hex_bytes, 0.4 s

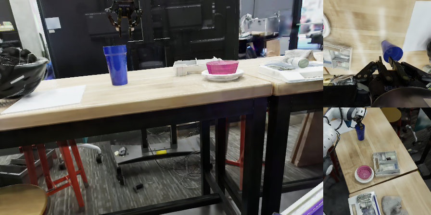R -137 -14 861, -11 98 17, -97 -7 -23, 32. Camera 173, -3 32 95, 100 8 0

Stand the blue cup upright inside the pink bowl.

80D805933800800800A29
